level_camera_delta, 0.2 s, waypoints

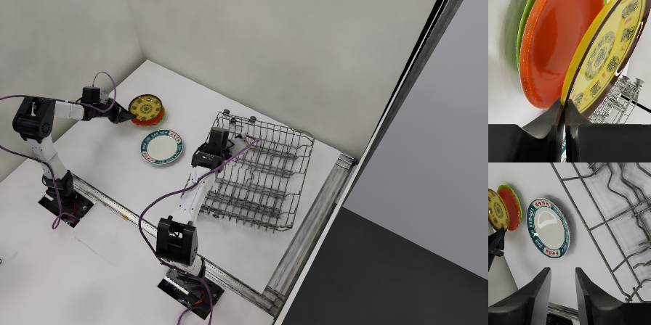R -124 1022 682, -4 69 72, 43 66 -62, 23. L -490 1188 986, 62 60 51, 47 -80 38, 3. Camera 1257, 0 85 53, 100 0 0

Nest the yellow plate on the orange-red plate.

R498502498500497499501 L497499503501502500497
